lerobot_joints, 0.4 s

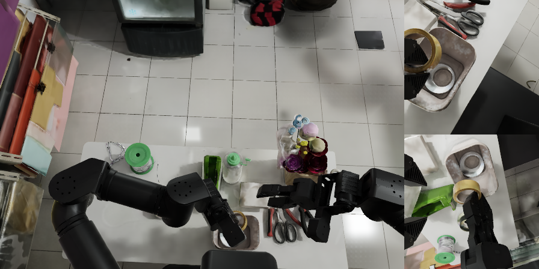R joints 43 -94 -46 -133 -10 -26 55, 310 -117 283, 10 62 -78, 31 72 62, 47. L joints 77 141 80 -141 23 39 -59, 239 -14 185, -6 -28 -96, -52 83 -21, 12. Camera 70 51 1262, 41 3 -91, 3 -100 -2
{"right_j1.pos": 43.3, "right_j2.pos": -93.6, "right_j3.pos": -45.8, "right_j4.pos": -133.0, "right_j5.pos": -10.1, "right_j6.pos": -26.2, "right_j7.pos": 55.3, "right_grip.pos": 44, "left_j1.pos": 77.1, "left_j2.pos": 141.3, "left_j3.pos": 79.6, "left_j4.pos": -141.4, "left_j5.pos": 23.1, "left_j6.pos": 39.3, "left_j7.pos": -58.9, "left_grip.pos": 11}

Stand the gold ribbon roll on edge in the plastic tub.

{"right_j1.pos": 50.0, "right_j2.pos": -109.6, "right_j3.pos": -46.5, "right_j4.pos": -126.5, "right_j5.pos": -2.8, "right_j6.pos": -36.1, "right_j7.pos": 39.2, "right_grip.pos": 43, "left_j1.pos": 90.1, "left_j2.pos": 116.6, "left_j3.pos": 80.1, "left_j4.pos": -133.7, "left_j5.pos": 19.0, "left_j6.pos": 2.9, "left_j7.pos": -44.3, "left_grip.pos": 0}
